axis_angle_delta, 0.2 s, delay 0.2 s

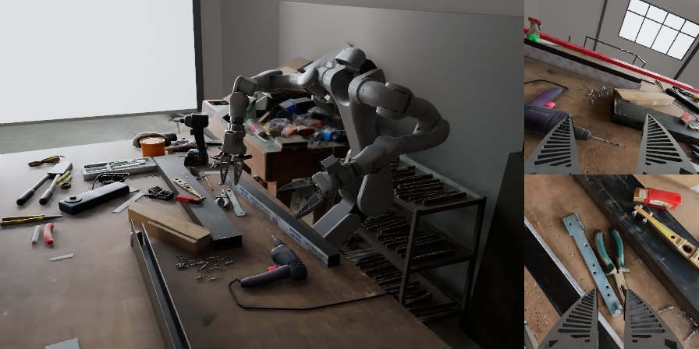R 409 -237 66, 21 22 -95, 82 -57 5, 46. L 353 252 152, 93 -3 -37, 10 -94 32, 119. Camera 977 1679 822, -33 -88 -34, -94 35 0

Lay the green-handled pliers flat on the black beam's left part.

right position: 2.8 -0.2 1.1; rotation: -0.51 0.43 0.74 12.3; gripper: 4.0
left gripper: 11.8
